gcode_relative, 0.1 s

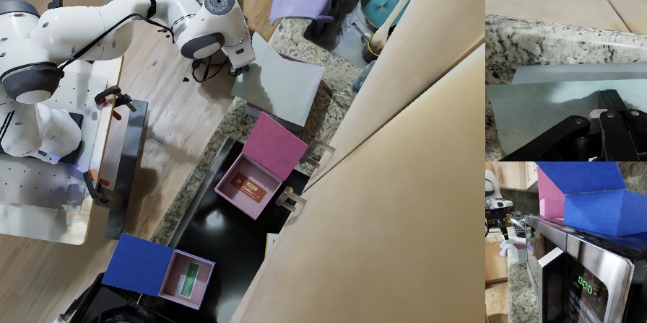R 580 249 139, 20 -7 -98, 24 97 -2, 0. Camera 643 -263 1517, -2 17 -99, 99 14 0

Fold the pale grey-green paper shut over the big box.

G91 G1 X0.6 Y-0.1 Z-10.4 A0.0 B0.0 C0.0 S0.4
